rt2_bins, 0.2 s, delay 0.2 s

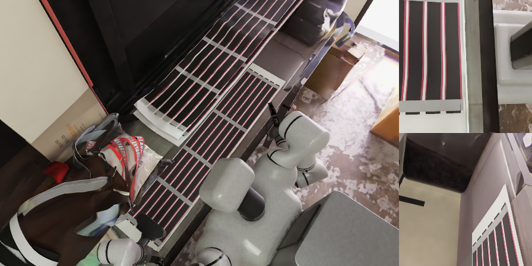R 157 -564 47, 65 -73 -22, -36 -4 -93, 29. L 165 230 116, -16 -14 -98, -99 3 15, 28. Camera 11 203 1242, 25 -35 -90, -81 -58 0

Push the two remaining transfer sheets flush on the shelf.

0 129 127 145 107 137 145 133 129 128 128 128 127 128 140
